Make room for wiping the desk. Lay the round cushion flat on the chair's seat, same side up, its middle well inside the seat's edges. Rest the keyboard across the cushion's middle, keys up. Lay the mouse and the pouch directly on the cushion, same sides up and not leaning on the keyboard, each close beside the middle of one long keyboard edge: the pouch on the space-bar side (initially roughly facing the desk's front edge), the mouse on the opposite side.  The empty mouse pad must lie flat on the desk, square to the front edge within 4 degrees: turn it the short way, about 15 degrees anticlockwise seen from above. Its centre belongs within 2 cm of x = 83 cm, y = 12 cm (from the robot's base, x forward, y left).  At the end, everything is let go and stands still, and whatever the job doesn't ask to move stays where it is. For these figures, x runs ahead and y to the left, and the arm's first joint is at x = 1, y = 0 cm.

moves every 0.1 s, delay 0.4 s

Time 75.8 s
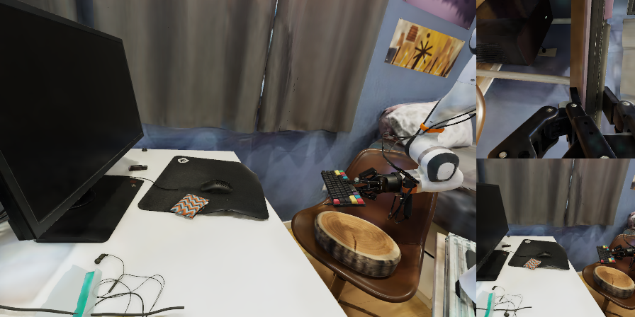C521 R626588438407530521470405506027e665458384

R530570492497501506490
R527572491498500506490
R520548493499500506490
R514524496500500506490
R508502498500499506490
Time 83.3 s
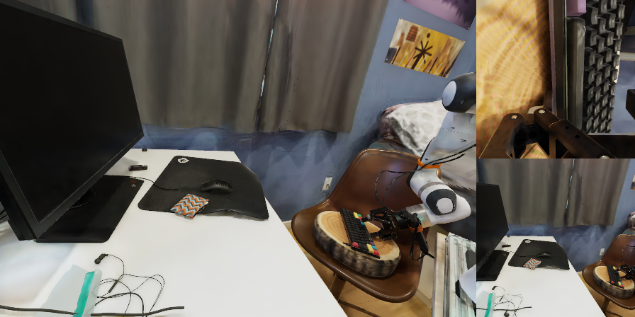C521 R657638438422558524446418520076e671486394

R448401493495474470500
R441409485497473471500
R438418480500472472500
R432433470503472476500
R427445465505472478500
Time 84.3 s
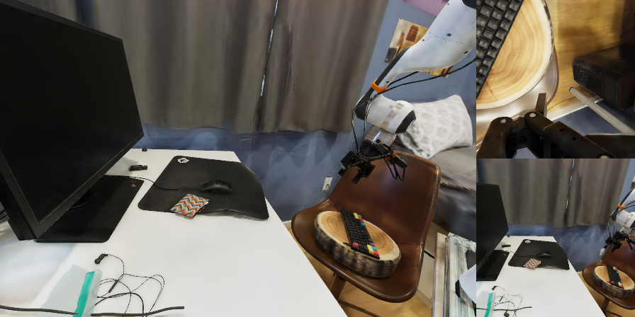C521 R619585443460591491413459473088e632439370

R416477474509471490500
R414484479509470491500
R412488486509470493500
R409495491508469494500
R408502494506469495500
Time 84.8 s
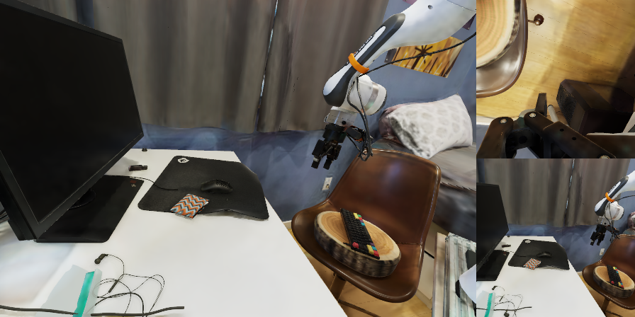C521 R583573431482598487425478438088e622431355

R407509497504469495500
R405514500504469496500
R404516502503468496500
R402517502503466496500
R405523503503468496500
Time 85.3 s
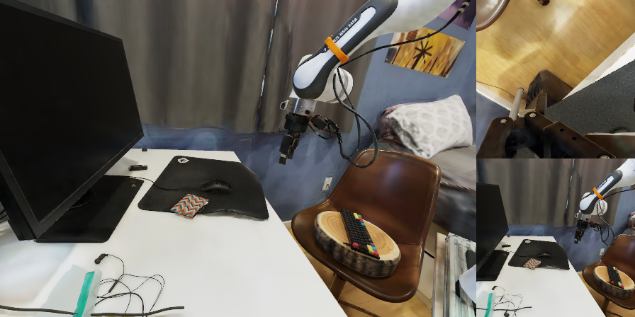C521 R547567422493600493456491411088e612433351

R407529505503470497500
R422545506502476497500
R435558508501482497500
R459549511500489498500
R477535512500493498500
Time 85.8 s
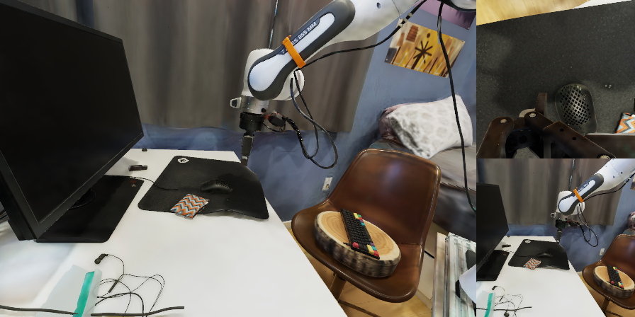C521 R511570417497600497493497400088e595446355

R490517512500496499500
R497505510500497499500
R500500508
R502500506
R502503505
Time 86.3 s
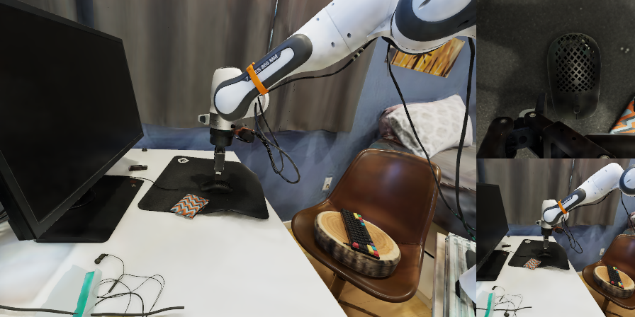C521 R492584417499600498510498401088e582464360

R502504503
R501504500
R500503499
hold
hold
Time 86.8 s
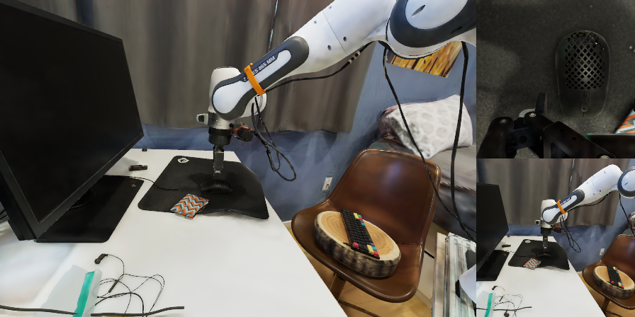C521 R491584419500600498512498401088e581466361

hold
hold
hold
hold
R500512500
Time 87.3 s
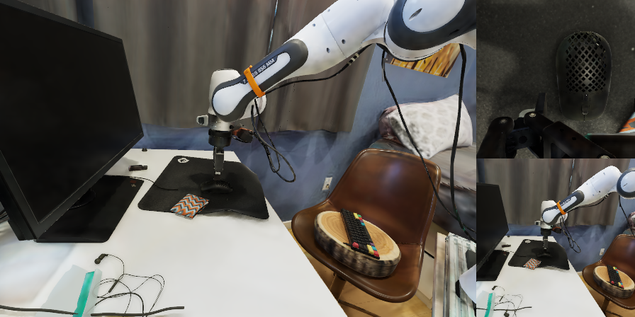C521 R491585419500600498513498401088e581468361

R500525499500499500500
R501534499
R500538500
R498533501
R498527502
R496516503502499502500
R495508503502499502500
R495503504502499503500
R495501503502499503500
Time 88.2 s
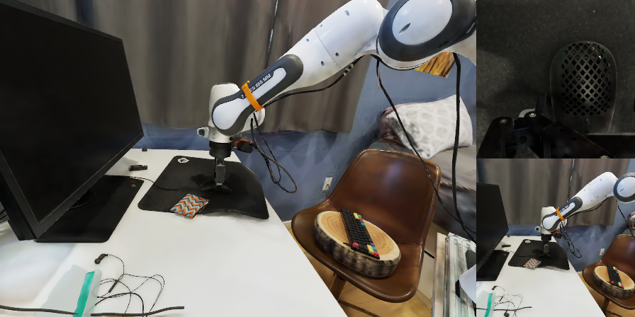C521 R493596417502600496513496401088e580472362

R495501503501499502460
R498502501501500501460
R499502501501500501460
R499502501500500501460
R500501500500500500460
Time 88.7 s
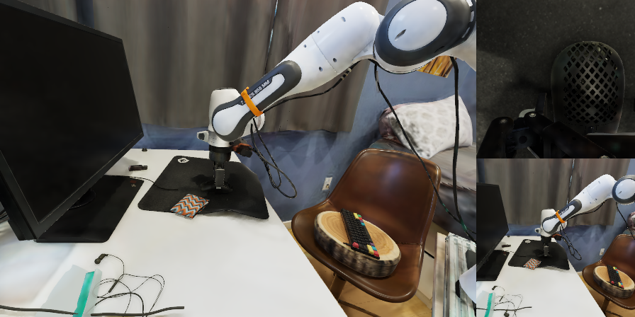C521 R493598418501600497514497401086e579474363

R501501500500500500460
R501501500500500500460
R501501500
R501501500
R501501500
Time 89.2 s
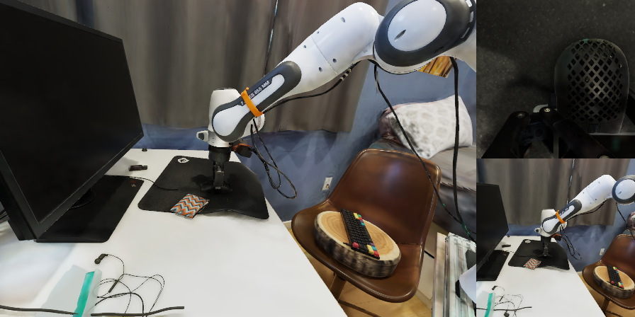C521 R492598418501600498514498401068e579473363

hold
R501480500
R502459500
R525448504500511500490
R550441508499521500490
R582449509498534499490
R602460509498542499490
R612470507498546499490
R615477503498548499490
R613483501498548500490
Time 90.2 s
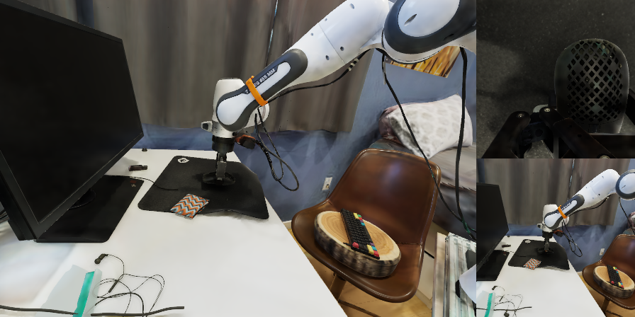C521 R496589423499600499505499400068e583466362

R610487500499548501490
R607494500499548501490
R604499501499548501490
R601506502499547502490
R597512503499546502490
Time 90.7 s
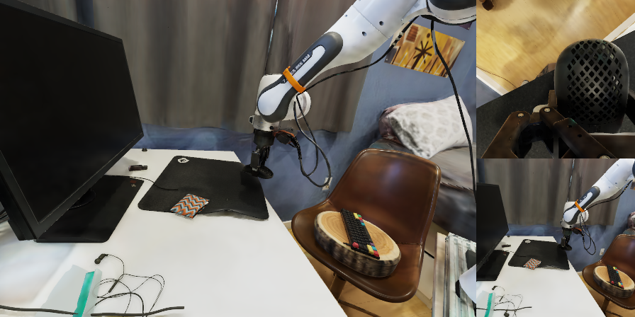C521 R534584433500600499452499412068e596449361

R595516505499545502490
R593518506499545502490
R588523508499543502490
R583529510499541502490
R572541510499537502490
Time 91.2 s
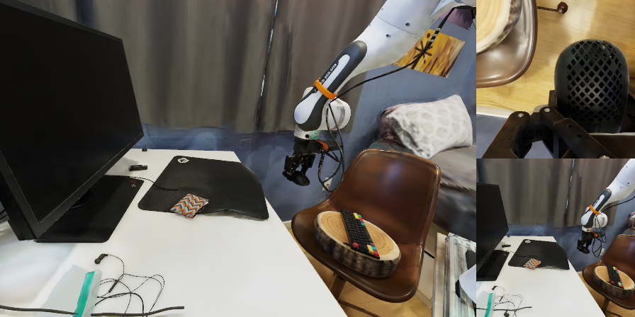C521 R573590439499600500412499452068e606443363

R563551510499532502490
R548561509499526503490
R536568510498521504490e522549549
R528572513498518505490e526555550
R526573515498516506490
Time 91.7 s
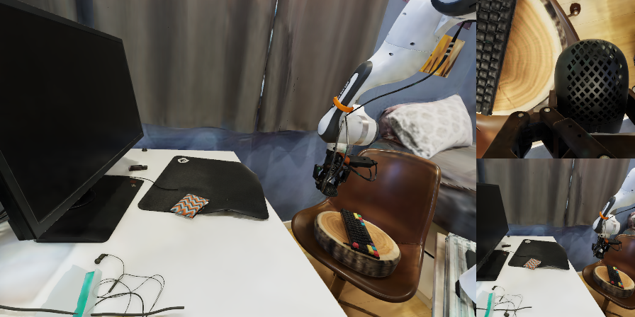C521 R608601443498600500400498499068e613447372

R516552515499512505490
R505531513500507504490
R494511512501504503490
R488499510501502503490
R488495508501502503490
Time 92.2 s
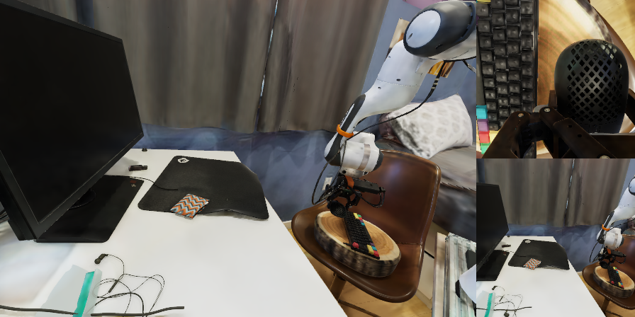C521 R625626444496600498403496523068e620462387

R491494506500502502490
R495495503
R497496501
R498497498
R499497497
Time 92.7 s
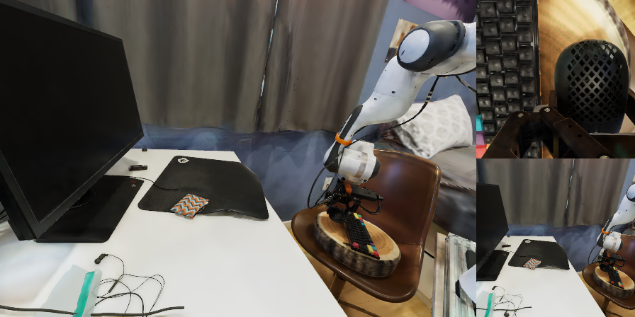C521 R626632447494600499404494527068e623469392

R499497497
R500497498
R501497499
R502498499
R502499499
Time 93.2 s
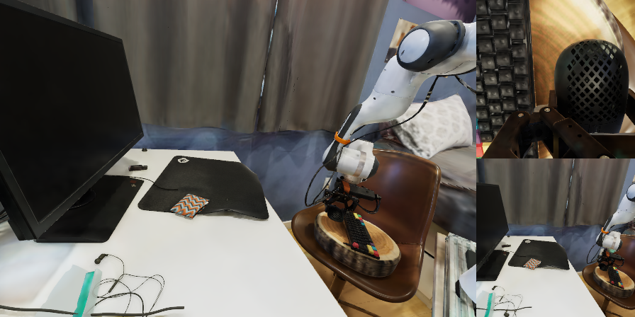C521 R625631447493600500404494528068e623469392

R502500499
hold
hold
hold
hold
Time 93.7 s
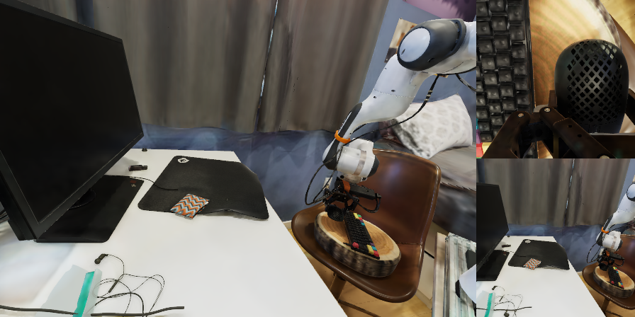C521 R625631447493600499404493528068e623469392

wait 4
R500513498500501500490
R500525498500503500490
R499536498500504500490
R498543501501504500490
R497541507502503500490
R497536511503503501490
R498526513504503501490
R498518513504503501490
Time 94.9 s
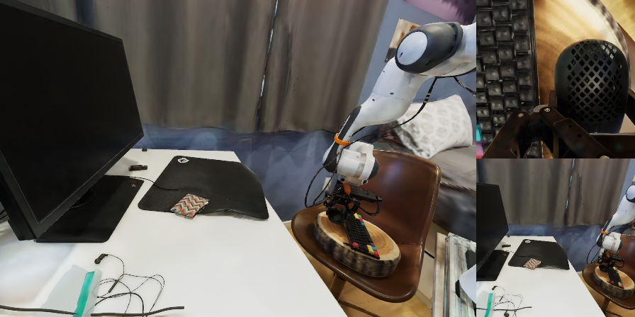C521 R625635444493600497405495530068e623471392

R498512513504502501514
R497509512504502501514
R497509511503502501514
R497509510503502501509
R499509508502502501500
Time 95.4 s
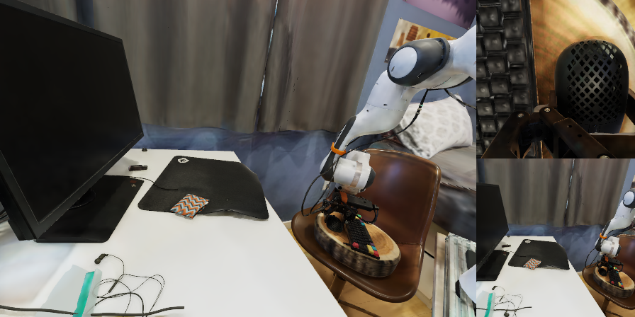C521 R625643444494600496405495531068e623478395

R500508505
R500505503
R500502501
hold
R499498499
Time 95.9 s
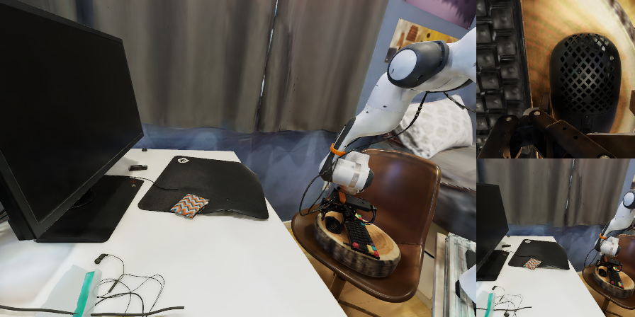C521 R625644446493600498405494532082e624480396

R499498499
R500498499
R500498499
R500498499
R500498499
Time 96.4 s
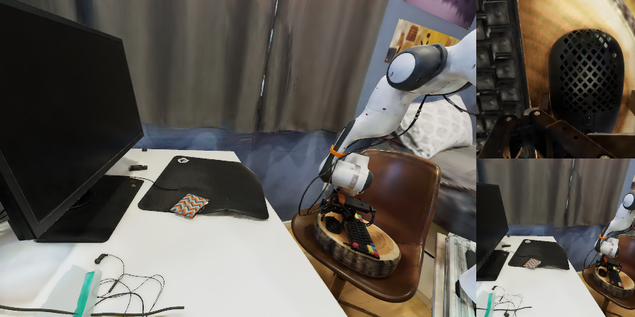C521 R625645447492600499406493532082e624481396

R500498499
R500498499
R500498499
R500498499
R500498499
R500498499
R500498499
R500498499
R501498499
R501498498
R501499498
R501499498
R502477498
R503455498
R490432493500499499506
R476417486499499499506
R457410475
R445409467499499498500
R437413461499499498500
R435418459499498497500
